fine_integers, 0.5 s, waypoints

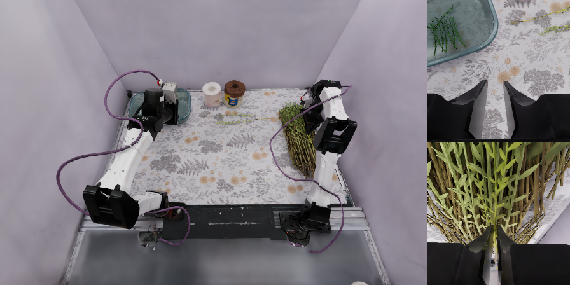R 430 -366 57, -9 1 -100, 11 -99 -2, 5. L 348 271 230, 81 -10 -58, -13 -99 0, 22. Camera -145 41 850, 51 7 -86, 9 -100 -3
42972,-36605,5674,-31218,-1763,1435,538,34832,27131,22959,27351,-1792,14184,2235

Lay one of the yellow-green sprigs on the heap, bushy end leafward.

44124,-36784,6672,-31387,-1890,342,0,34832,27131,22961,27369,-1768,14170,2292
